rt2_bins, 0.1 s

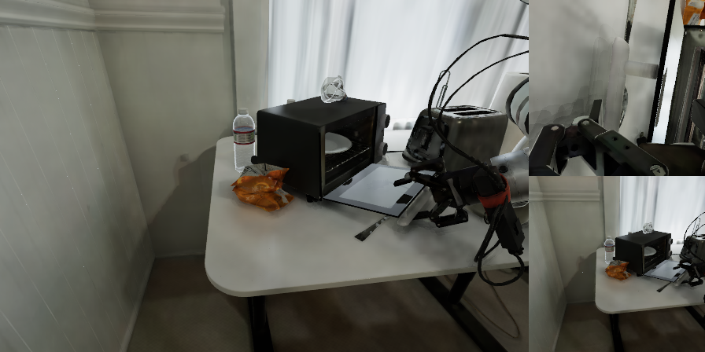R 449 265 45, 57 60 -56, 38 42 83, 81. Camera 18 666 366, 87 -16 -46, -18 -98 1

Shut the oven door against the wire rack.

0 129 129 135 129 126 128 9
